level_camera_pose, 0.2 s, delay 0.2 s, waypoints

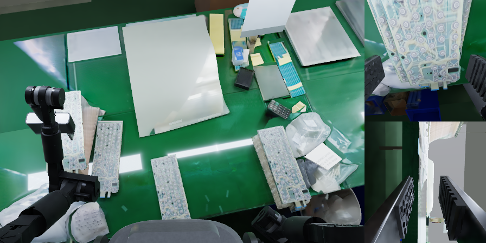R 67 1444 184, -54 4 84, -3 -100 3, 24. L -452 1130 495, -2 100 -4, 100 2 1, 80. Camera 1454, 1 90 44, 100 -1 0
R517861296446504584497400503024 L387782374498600496600502501080

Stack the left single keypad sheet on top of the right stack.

R514862299446503584498400503020 L387782374498600496600502500080
